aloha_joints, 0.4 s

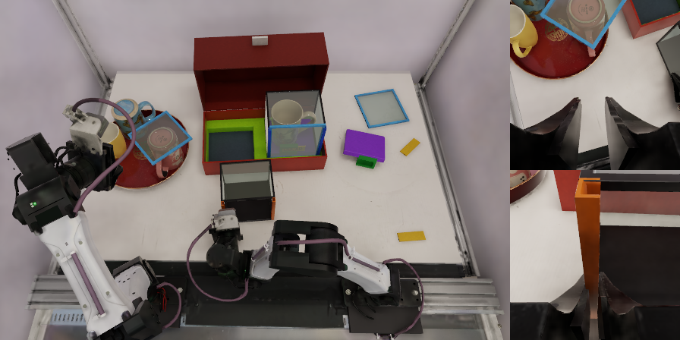R joints 83 133 59 61 75 13, 215 112 35, 99 14 -5, 14 -99 0, 7. L joints 32 52 75 -65 36 29, 212 338 306, 80 -21 -57, -26 -97 -1, 26. Camera -174 9 981, 49 2 -87, 1 -100 -1
[0.555, 0.901, 1.307, -1.129, 0.631, 0.511, 0.30, 1.449, 2.316, 1.027, 1.071, 1.316, 0.219, 0.08]

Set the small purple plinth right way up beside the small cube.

[0.555, 0.901, 1.307, -1.129, 0.631, 0.511, 0.30, 1.448, 2.326, 1.030, 1.106, 1.312, 0.203, 0.42]
